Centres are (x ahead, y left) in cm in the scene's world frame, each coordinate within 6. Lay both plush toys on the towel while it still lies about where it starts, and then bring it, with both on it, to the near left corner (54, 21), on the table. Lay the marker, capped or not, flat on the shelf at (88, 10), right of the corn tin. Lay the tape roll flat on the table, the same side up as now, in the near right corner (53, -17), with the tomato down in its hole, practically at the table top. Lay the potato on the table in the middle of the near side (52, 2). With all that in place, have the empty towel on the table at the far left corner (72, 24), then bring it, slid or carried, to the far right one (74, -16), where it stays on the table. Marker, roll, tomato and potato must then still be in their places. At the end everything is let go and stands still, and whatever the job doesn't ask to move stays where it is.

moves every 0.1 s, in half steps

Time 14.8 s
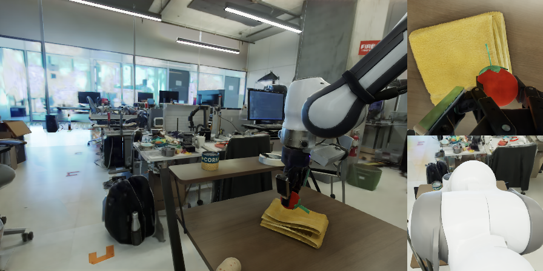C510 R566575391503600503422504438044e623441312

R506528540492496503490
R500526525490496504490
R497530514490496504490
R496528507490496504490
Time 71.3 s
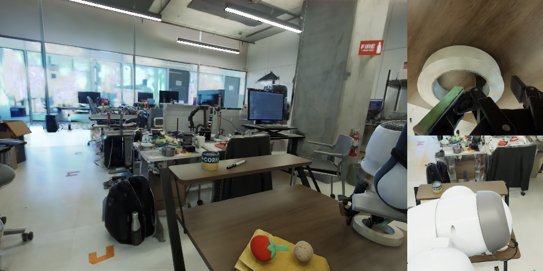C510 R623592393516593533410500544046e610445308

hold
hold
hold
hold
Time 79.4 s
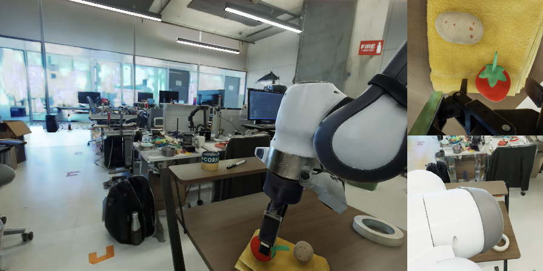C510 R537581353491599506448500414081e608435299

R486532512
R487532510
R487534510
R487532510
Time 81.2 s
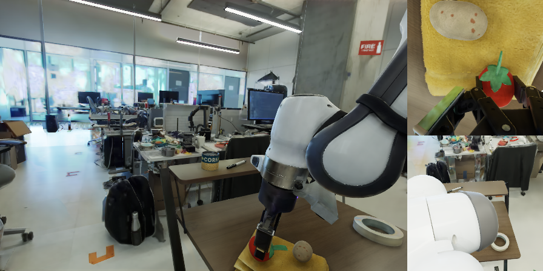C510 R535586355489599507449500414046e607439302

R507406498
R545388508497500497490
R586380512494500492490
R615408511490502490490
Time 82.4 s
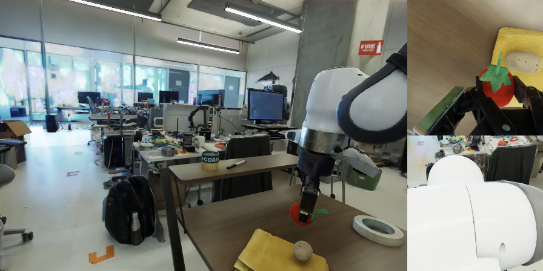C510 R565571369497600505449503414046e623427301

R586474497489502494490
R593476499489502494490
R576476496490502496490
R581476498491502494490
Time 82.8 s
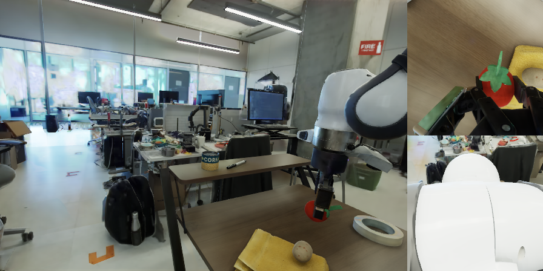C510 R577571372499600503450503414046e627426302

R583476497491502494490
R592476500491502494490
R576476496490502496490
R579476499490502496490
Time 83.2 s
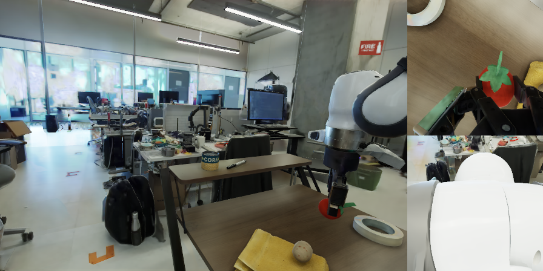C510 R588571376502600502450503414046e631425303

R582478499490502496490
R591478504491502494490
R572478500493502496490
R574476502491502497490
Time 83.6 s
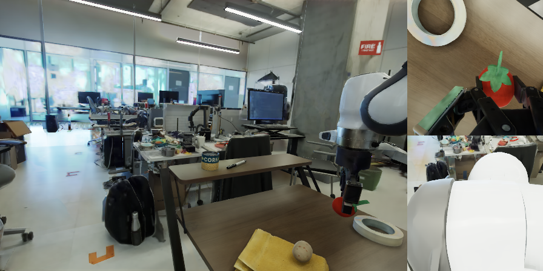C510 R600571380505600500449503414046e634425304

R578476503490500496490
R588476507491500494490
R571476505493502496490
R572478509493502496490
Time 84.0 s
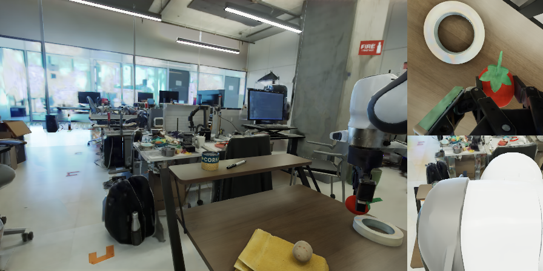C510 R612571383507600499449503414046e638425305

R575478509491502494490
R584478514491500494490
R567480509493500496490
R568488510491500494490
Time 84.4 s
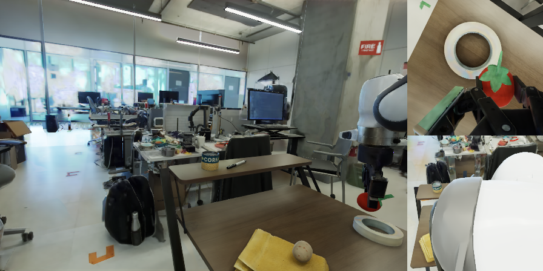C510 R623570386510599497449503414046e641425305

R569496512490500493490
R562516510491500494490
R555534512493500496490
R535554507493500499490
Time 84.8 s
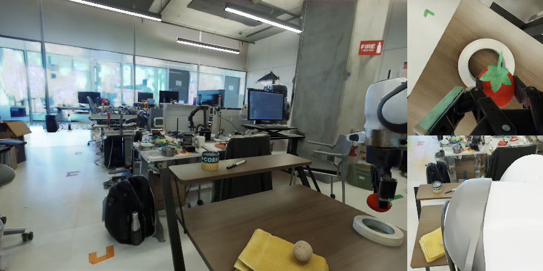C510 R632572388513599495449502414046e642427307

R518562501
R506550503
R499542504
R497534506
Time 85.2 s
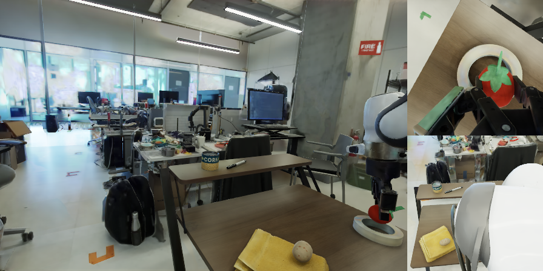C510 R633581388513599492449500414046e643432312

R499528507
R500524506
R499518504
R499516504
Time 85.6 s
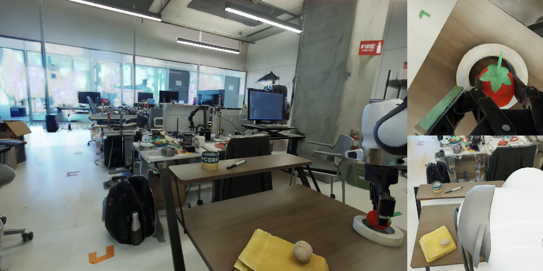C510 R633585388513599492450500414046e642435314

R499514504
R500514503
R500516503
R499510501
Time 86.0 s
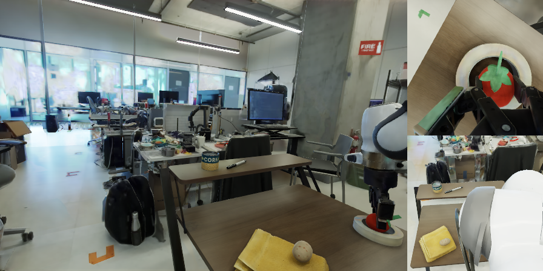C510 R634588388513599492450500413046e642437315

R499504501
hold
R497496503
R497494503
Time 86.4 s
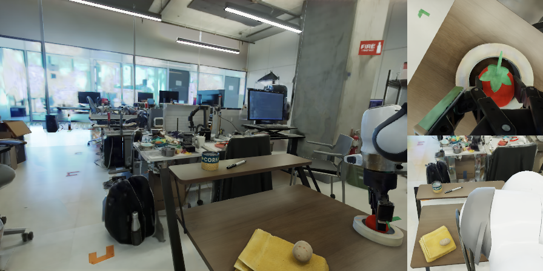C510 R634589388513599492450500413046e642437316

R499494501
R499496499
R499496499
R499496499
R499496499
R499496499
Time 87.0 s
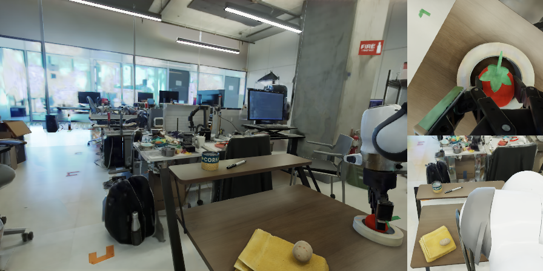C510 R634588389513599493450500413046e642437316

R497496497
R497496497
R497496497
R500496497
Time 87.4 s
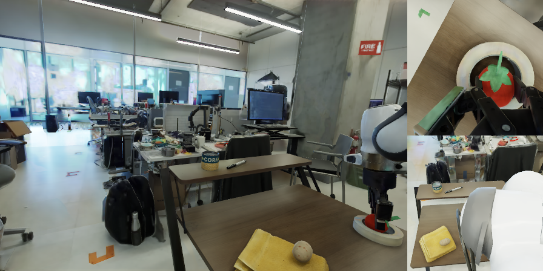C510 R633588389512599493449500414046e642437316

R500496497
hold
R501498496
R501500496
R501500496
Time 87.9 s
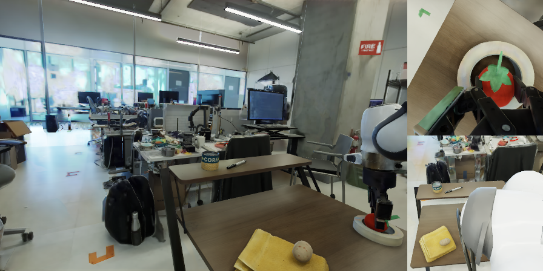C510 R633588389512599493449500414046e643437316

R501500496500500500523
R501500496500500500523
R500500497500500500523
R501500499500500500515
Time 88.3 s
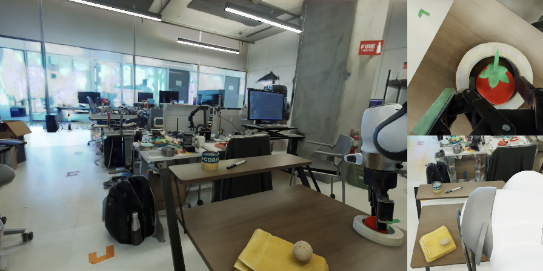C510 R633588388512599493449500414065e643437315

R500488500501500499506
R500478500
R500446500
R499418499
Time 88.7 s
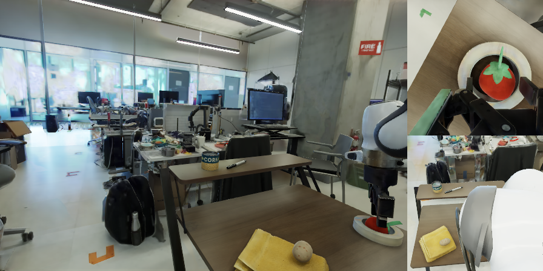C510 R633585389512599494449501414068e643435314

R483398489500504500500
R467390476497508500500
R457416467497524500500
R453446462499538501500
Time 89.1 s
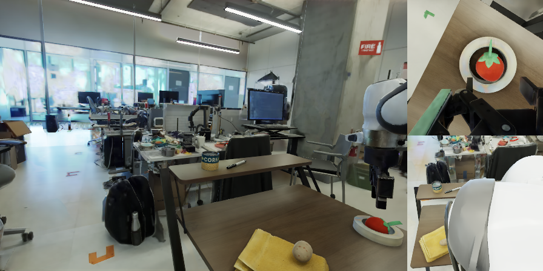C510 R630571389512599496445503417068e643427307

R441476457499548501500
R430494454497554503500
R422500454499556501500
R419498457500556503500
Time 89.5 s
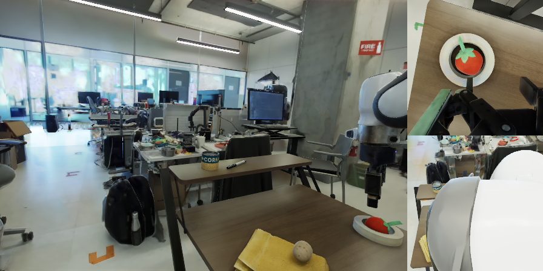C510 R621569383510599494426503433068e640424304

R420494459501556501500
R423492461501556501500
R426492464504556501500
R425492466504556501500
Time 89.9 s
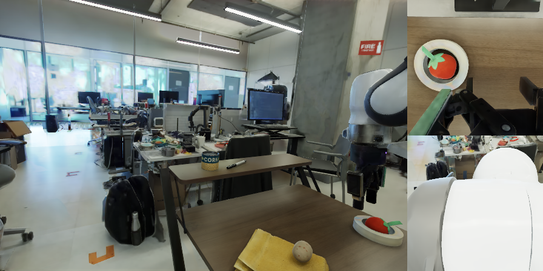C510 R609568377508599492411504455068e635422301

R423494467506558503500
R423494467506558503500
R423494467506558503500
R423494467506556503500
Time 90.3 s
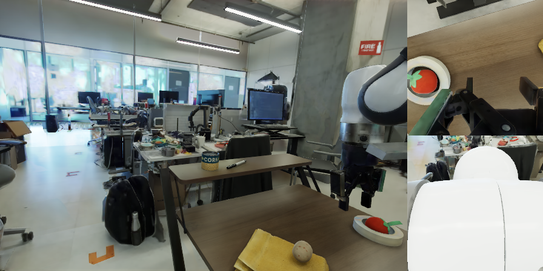C510 R598567372506600493402505482068e630421298

R423494467504556501500
R422496469504556501500
R422496469506556503500
R422496469506556503500
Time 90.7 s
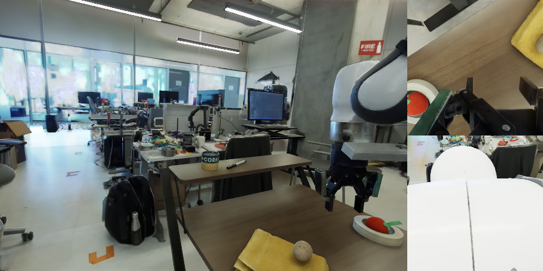C510 R587567367504600494400505509068e625420295

R422496469504558504500
R422494469504558504500
R423494470504558501500
R423494470504556501500
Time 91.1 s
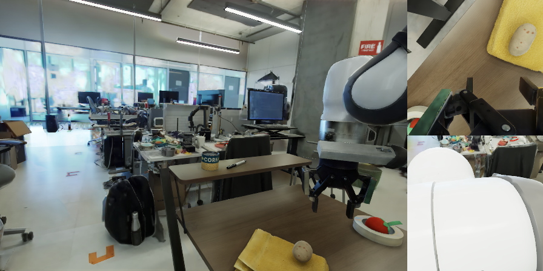C510 R576566361502600496407504536068e620420292

R445496480503540503500
R447496482503538503500
R453498485503536503500
R455498486503536503500
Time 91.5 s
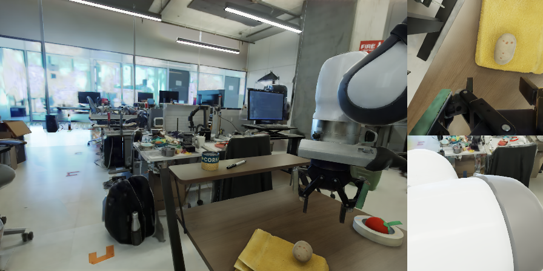C510 R569566358501600497415503552068e617420289

R462498491501526501500
R465500491501522501500
R469500495501520501500
R469500498501520501500
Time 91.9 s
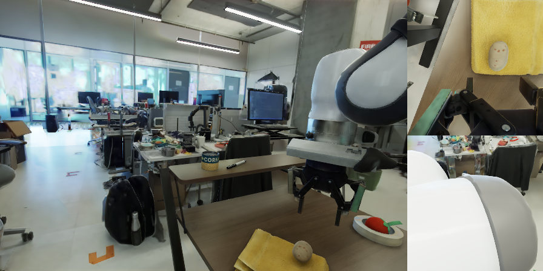C510 R565565355501600498421502561068e615420287

R469500498501518501500
R469500498501518501500
R473500502500512503500
R473500502500512503500
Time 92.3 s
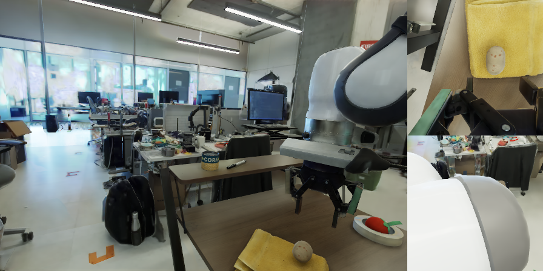C510 R563565354501600498425502566068e614420286

R472500503500514503500
R475500503501512501500
R476502505501508501500
R480502506
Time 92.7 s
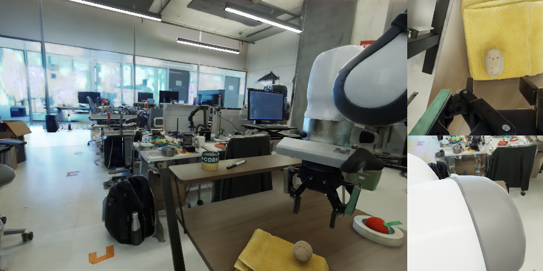C510 R562565353501600499428502569068e613420286

R483502509
R486504509
R486504509
R485504507
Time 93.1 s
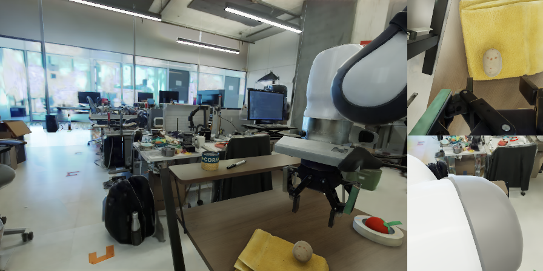C510 R561564353500600499429501570068e613420285

R487506504
R493508504
R499508504
R501506504
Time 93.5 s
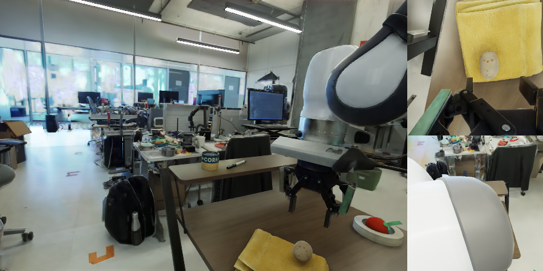C510 R559565354500600499429501571068e611421285

R503502503
hold
hold
R501496496
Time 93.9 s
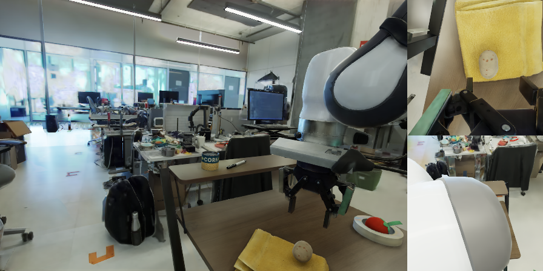C510 R560566354500600499429501570068e611421286

R501498496
R501498496
R501498496
R501498496
R501498496
R501498496
R501506496
R501514496499498501500
R501540496499494501500
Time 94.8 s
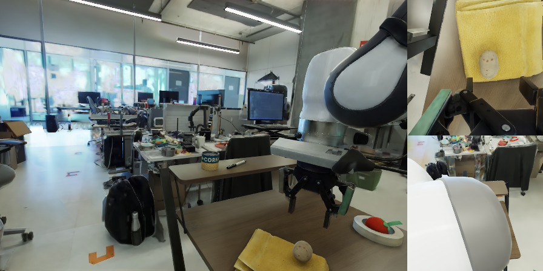C510 R560566354500600499428501570068e611422286

R500566497499492501500
R497584500500492500500
R496588504501494501500
R492576509
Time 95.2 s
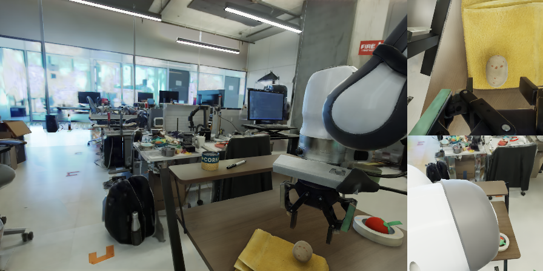C510 R561575352501600498426503567068e608426289

R489564511
R487552516
R487542516
R487536513
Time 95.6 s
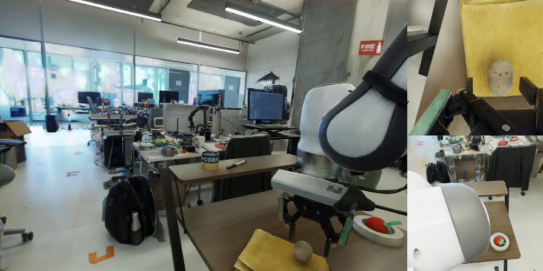C510 R561582353502600498425503567068e605430291

R489532511
R489528511
R489528511
R490528510
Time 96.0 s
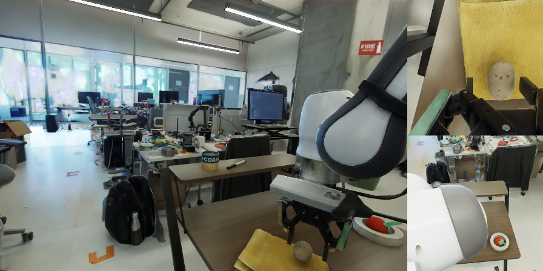C510 R561585353502600498425503567068e604432293

R490528510
R489524509
R489518509
R489514509503500503460
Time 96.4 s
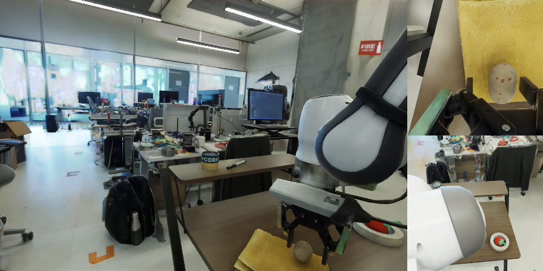C510 R561586353502600498425503567067e603433293

R489510509503500503460
R492510509503500503460
R492510509503500503460
R493510507501500504460
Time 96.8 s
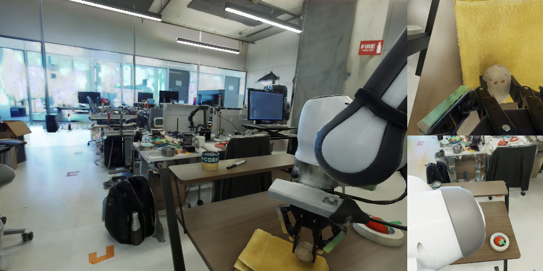C510 R560587353501600499425502567032e603434294

R496508504500500503465
R497506503501500501470
R499502501500500500470
R500502500500498500470
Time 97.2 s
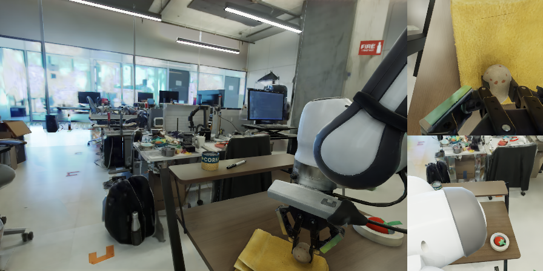C510 R559588354500600499425501567030e603435295

hold
R501490499
R501480499
R508454500
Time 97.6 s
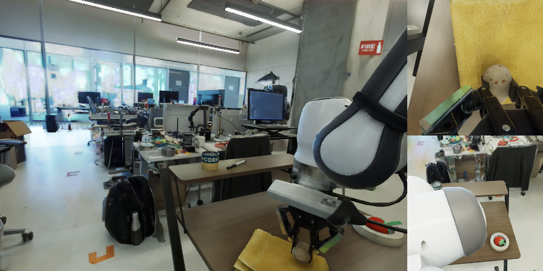C510 R559588354500600499425500566030e603435295

R516426501
R545420508
R577420510
R596432510
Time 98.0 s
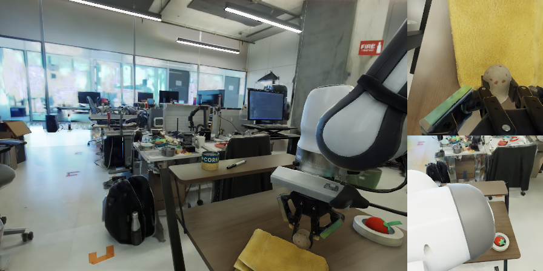C510 R562581358498600501425498566030e607430294

R609450508496498496490
R613464507496498496490
R610474504496498496490
R608480507
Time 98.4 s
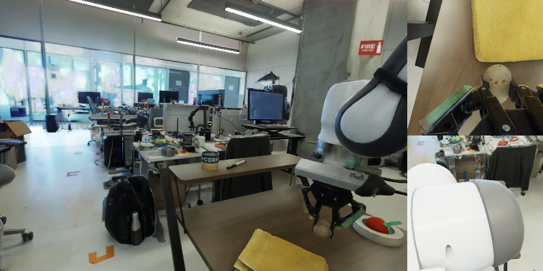C510 R576578363499600500425499566030e614427295

R606484508
R581484503
R565498502
R552510498
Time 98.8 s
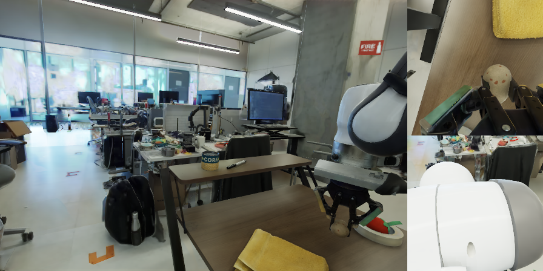C510 R588579365500600499425501566030e618426298

R537526494
R524538493
R513536493
R507536493
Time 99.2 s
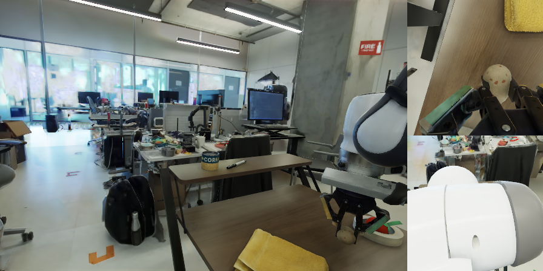C510 R592584365500600499424501565030e618428300

R501532496
R500526500
R499522501
R499518504
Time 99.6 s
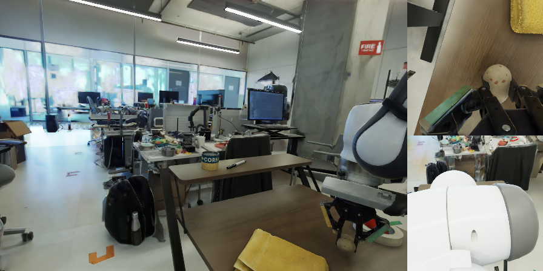C510 R592589364500600499424501565030e617431302

R500516503
R500514503
R500514503
R500512503
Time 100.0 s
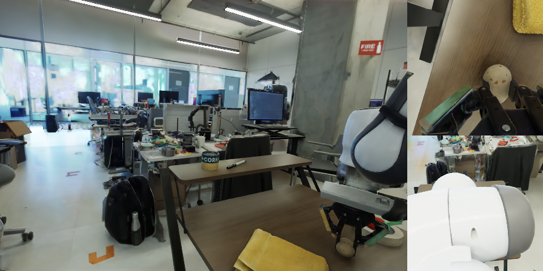C510 R592591364500600499424501565030e616433304

R500506503
hold
R499498501500498500526
R499496501500498500526
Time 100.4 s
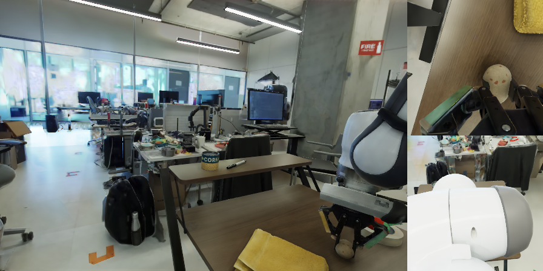C510 R592592365500600499424501565034e616434304

R500496500500500500526
R500496500500500500517
R501496499500500500508
hold
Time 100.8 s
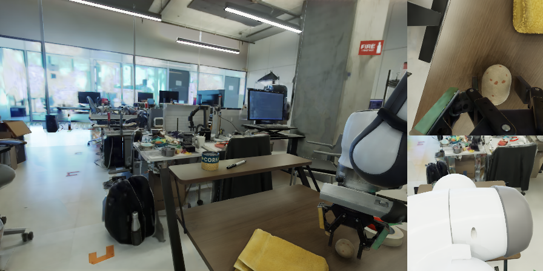C510 R592592365500600499424501565055e616434304

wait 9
R501484499
R501474499
R499440496
R498410493
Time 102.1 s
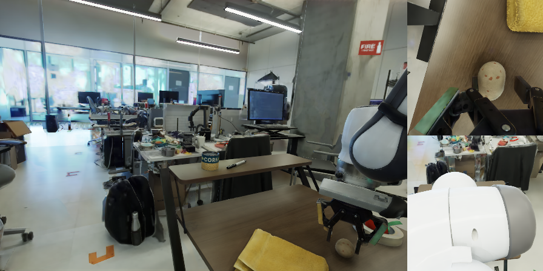C510 R591589366499600500424499565055e617432303

R474410483497500497507
R449420472497498497507
R429438464497498497505
R419466460496500496508
